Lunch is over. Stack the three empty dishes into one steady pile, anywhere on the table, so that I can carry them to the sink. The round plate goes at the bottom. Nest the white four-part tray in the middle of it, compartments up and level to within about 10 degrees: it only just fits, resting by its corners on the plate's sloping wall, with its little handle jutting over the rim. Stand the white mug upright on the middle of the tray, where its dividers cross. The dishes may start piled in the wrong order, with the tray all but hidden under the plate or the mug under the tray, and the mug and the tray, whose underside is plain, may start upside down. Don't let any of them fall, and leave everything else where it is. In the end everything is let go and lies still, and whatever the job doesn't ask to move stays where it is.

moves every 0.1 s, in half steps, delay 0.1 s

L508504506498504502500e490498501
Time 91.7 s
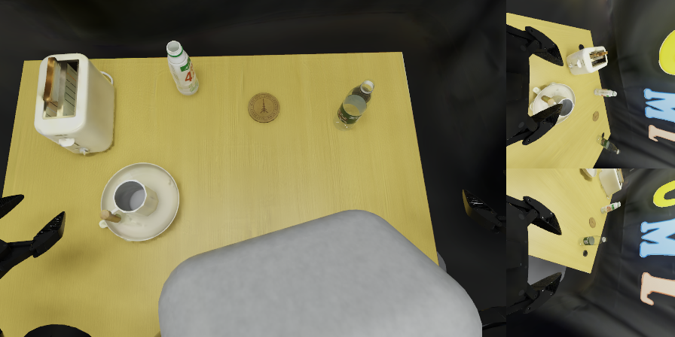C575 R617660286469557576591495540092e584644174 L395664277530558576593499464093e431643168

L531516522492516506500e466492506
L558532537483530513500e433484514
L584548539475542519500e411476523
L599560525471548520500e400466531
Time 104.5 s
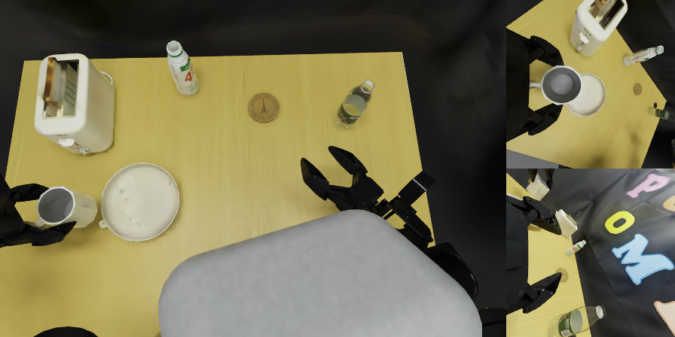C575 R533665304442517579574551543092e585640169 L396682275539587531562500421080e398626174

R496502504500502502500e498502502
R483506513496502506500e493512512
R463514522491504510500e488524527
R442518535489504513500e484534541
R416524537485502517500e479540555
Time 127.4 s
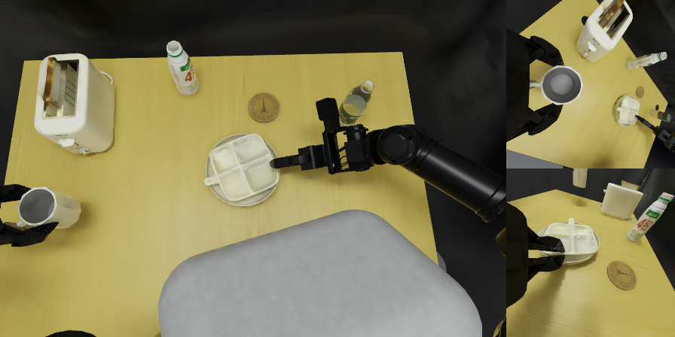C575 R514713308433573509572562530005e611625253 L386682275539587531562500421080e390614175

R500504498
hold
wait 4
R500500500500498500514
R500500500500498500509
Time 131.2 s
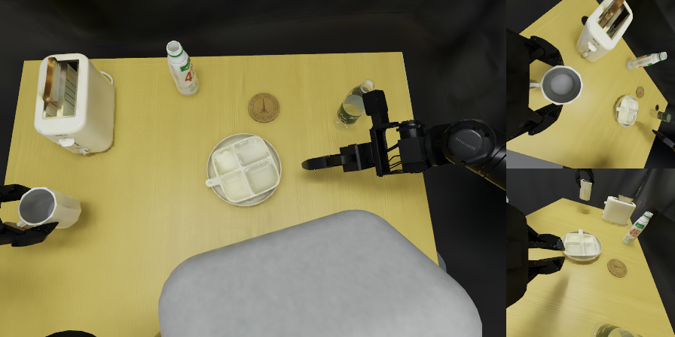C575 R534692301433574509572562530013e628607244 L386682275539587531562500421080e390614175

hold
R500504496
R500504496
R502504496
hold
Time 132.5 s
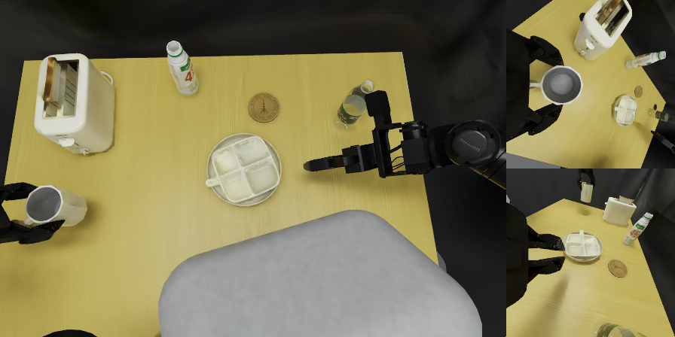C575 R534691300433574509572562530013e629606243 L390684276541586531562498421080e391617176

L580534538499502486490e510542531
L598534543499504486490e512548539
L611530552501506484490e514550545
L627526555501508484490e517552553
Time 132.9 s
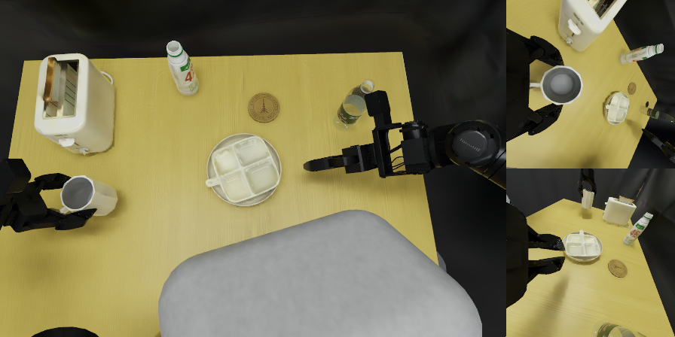C575 R534691300433574509572562530013e629606243 L406691284549582530561492421080e393625183

L635522556501510486490e519550561
L645514554501514486490e518548569
L649506552501516488490e520544575
L652498548500518492490e522540581
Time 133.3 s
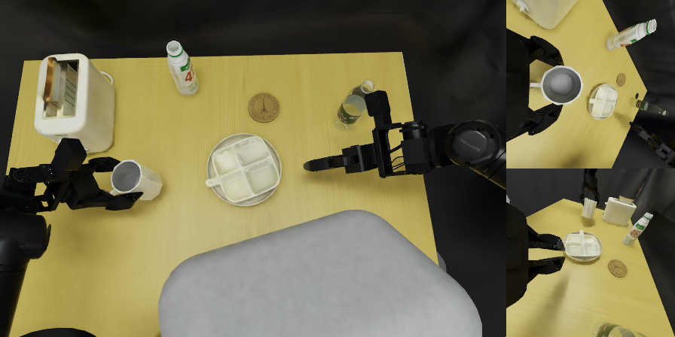C575 R534691300433574509572562530013e629606243 L433695295559577526554486417080e396634195

L652492542500520496490e523534585
L646486536502522498490e523526587
L639482528504524500490e521518587
L627482519504524504490e521510585
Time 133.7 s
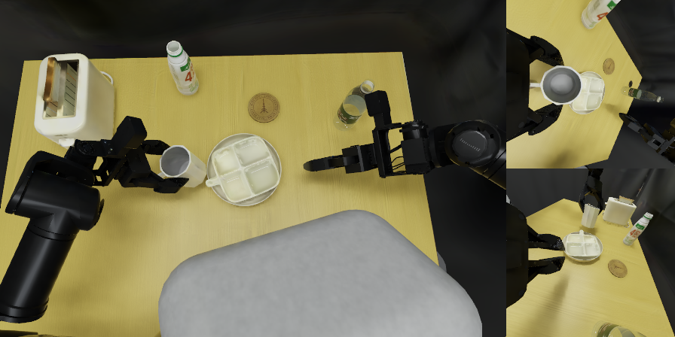C575 R534691300433574509572562530013e629606243 L461694303563575518543485411080e400640212

L613482512506524508490e521504585
L600482506505522510490e520496581
L586486501505520512490e518492575
L570488500507520512490e516488569
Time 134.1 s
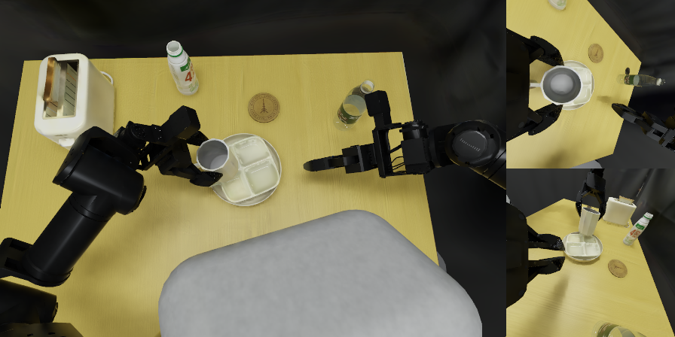C575 R534691300433574509572562530013e629606243 L482692305560579511530490405080e404641228

L556490499507518514490e515486561
L542492498507514514490e513484555
L534492498507514512490e512484545
L524496497505512510490e508486534
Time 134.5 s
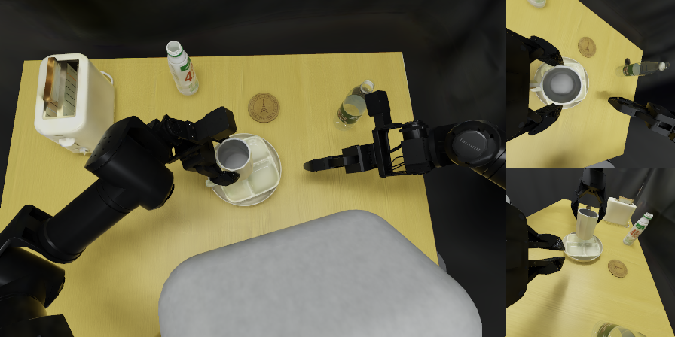C575 R534691300433574509572562530013e629606243 L492690304553584508521497402080e407638239

L516498499504508508490e507490526
L510498499504504504490e503494514
L506498500e502498506
hold
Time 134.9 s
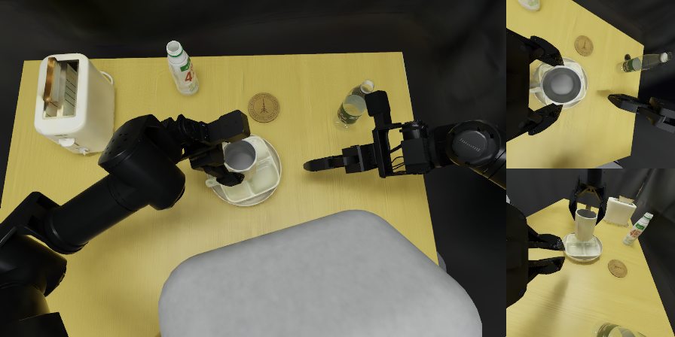C575 R534691300433574509572562530013e629606243 L494690304549587508517500401080e408636244

hold
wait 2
L500512504e502502498
L495538510e502508492
L492550508e503510488
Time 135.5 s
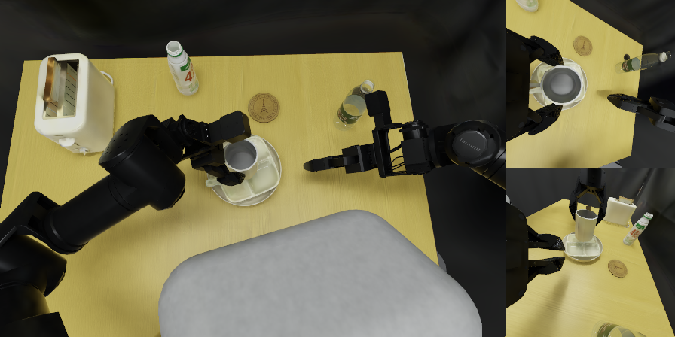C575 R534691300433574509572562530013e629606243 L495691305550586509516501401080e408636244

L494532500e502506492
L498510498
hold
hold
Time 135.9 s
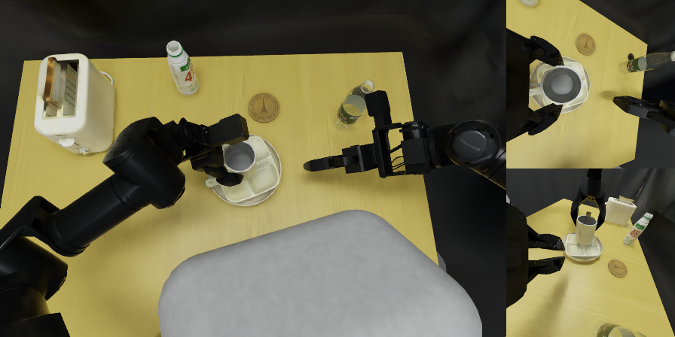C575 R534691300433574509572562530013e629606243 L494696305549587508516500401080e408637242

hold
L500504500
L500508500
L500508500
L500508500
L500508500
L500510500
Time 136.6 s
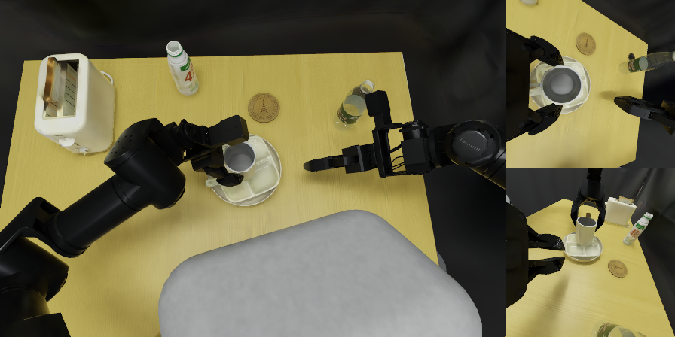C575 R534691300433574509572562530013e629606243 L494698306549586509516500401080e408638242

L500510500
L500508498
L500506498
hold
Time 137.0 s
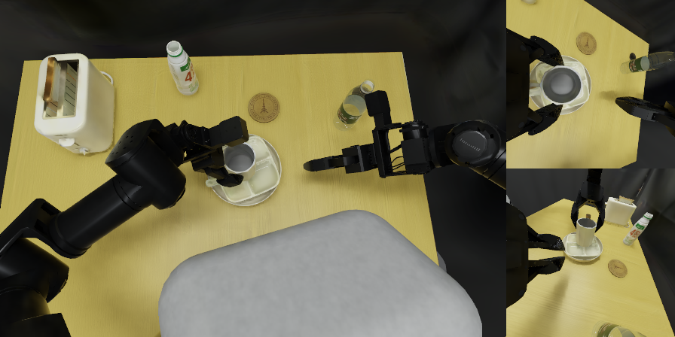C575 R534691300433574509572562530013e629606243 L494699306549586509516500401080e408638241

hold
hold
R498500500500500500540 L502500500500500500514
R498500500500500500540 L500500500500500500513
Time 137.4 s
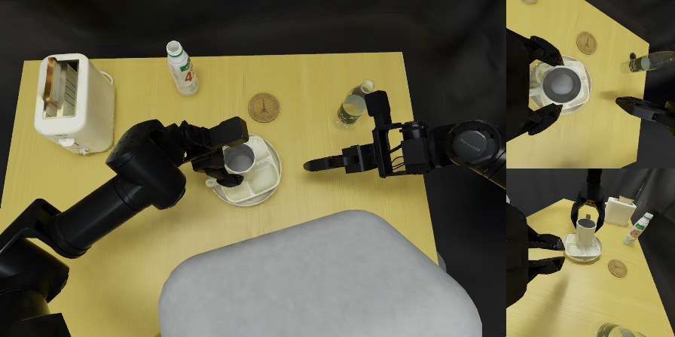C575 R534691300433574509572562530018e629606243 L494699305549586508516500401080e408638241

R500500500500500500540 L500500500500500500511
R500500500500500500540 L500500500500500500506
R500500500500500500539
R500500500500500500528
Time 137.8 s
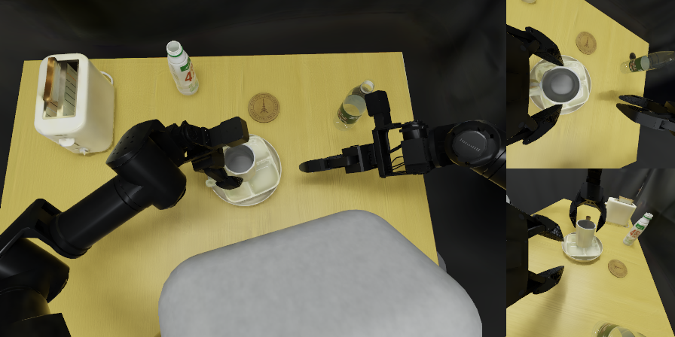C575 R534691300433574509572562530070e629606243 L494699305550586509516500401092e408638241

R500500500500500500514
hold
hold
hold
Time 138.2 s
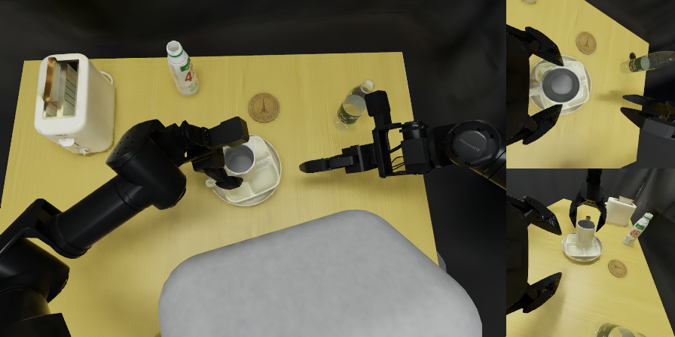C575 R534691300433574509572562530092e629606243 L494699305550586509516500401092e408637242

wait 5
L492472502e494490508
L474412503e475470519
L464364500e463452526
L470380500e469456522
L488440499e485478511
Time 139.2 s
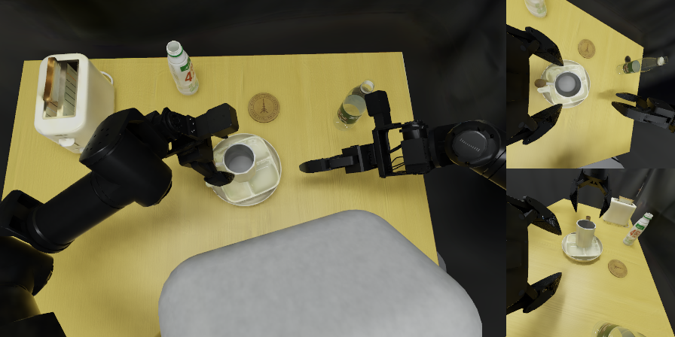C575 R534691300433574509572562530092e629606243 L489683304549587508517499401092e404633244

L498484500
hold
hold
hold
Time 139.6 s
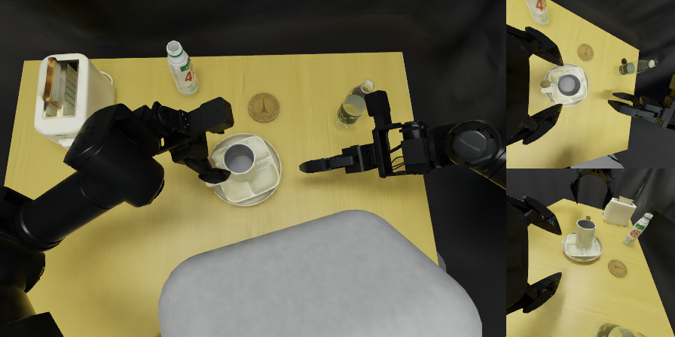C575 R534691300433574509572562530092e629606243 L488678305549586509517501401092e402630245

hold
hold
hold
hold
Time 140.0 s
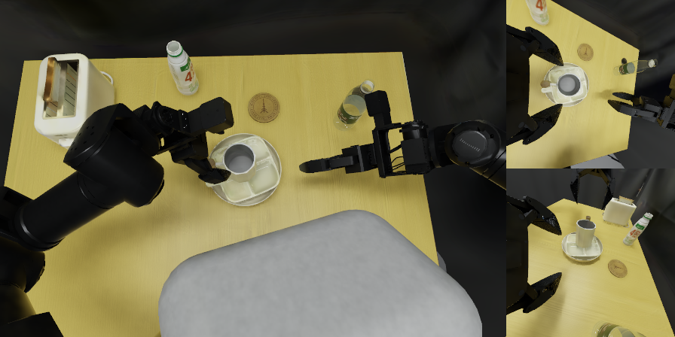C575 R534691300433574509572562530092e629606243 L488678305549586509516500401092e402630245

hold
hold
hold
hold
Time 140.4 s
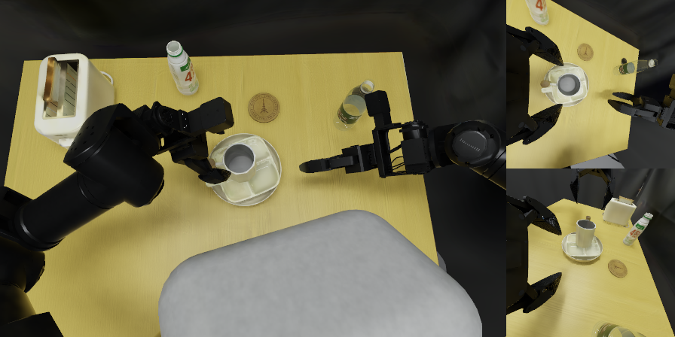C575 R534691300433574509572562530092e629606243 L488678304550586509516500401092e402630245

hold
hold
hold
hold
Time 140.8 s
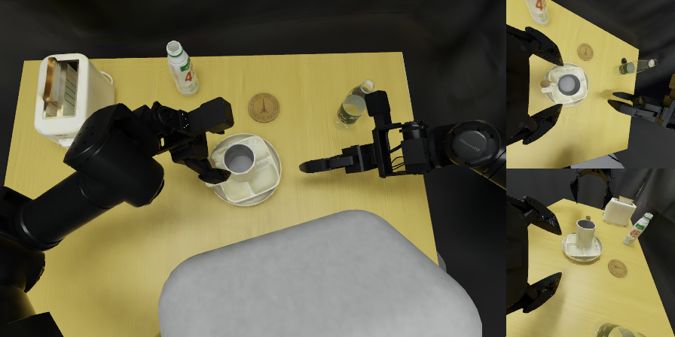C575 R534691300433574509572562530092e629606243 L488678304550586509516500401092e402630245

done
